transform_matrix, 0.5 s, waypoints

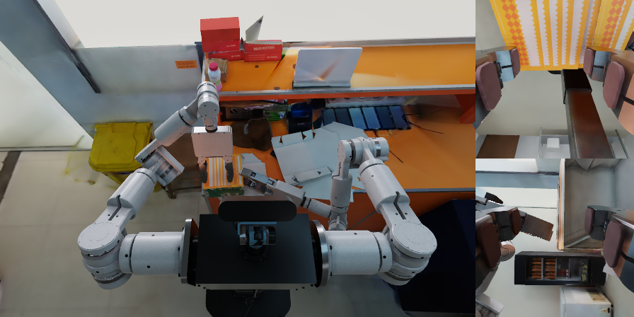R 390 27 130, 42 91 0, 0 -1 -100, 101. L 376 142 144, -31 0 -95, -1 -100 0, 102. Camera -125 28 1280, 47 2 -88, 0 -100 -2
right matrix: 0.907 0.002 0.421 0.390 -0.421 -0.005 0.907 0.027 0.004 -1.000 -0.004 0.130; gripper: 0.101
left matrix: 0.951 -0.006 -0.309 0.376 -0.006 -1.000 -0.001 0.142 -0.309 0.003 -0.951 0.144; gripper: 0.102

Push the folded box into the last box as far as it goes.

right matrix: 0.908 0.003 0.418 0.383 -0.418 -0.002 0.908 0.027 0.003 -1.000 0.000 0.130; gripper: 0.100
left matrix: 0.951 -0.006 -0.309 0.376 -0.007 -1.000 -0.001 0.142 -0.309 0.003 -0.951 0.144
